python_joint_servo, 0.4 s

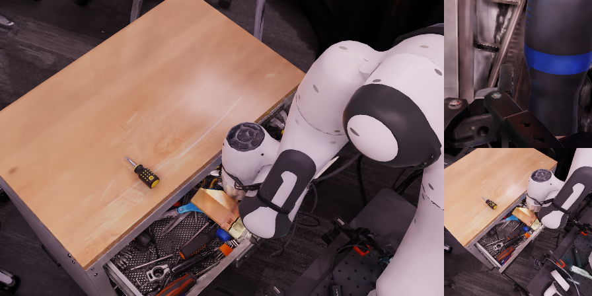R joints -8 16 13 -155 -15 170 103, 391 62 -96, 0 1 -100, 99 11 0, 54. Camera 23 464 1088, 38 -36 -85, -68 -73 0
arm.servo_j([-0.135, 0.281, 0.222, -2.701, -0.257, 2.966, 1.790])
arm.gripper.move(0.054)

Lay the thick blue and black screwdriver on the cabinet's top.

arm.servo_j([-0.136, 0.273, 0.223, -2.707, -0.257, 2.966, 1.789])
arm.gripper.move(0.055)
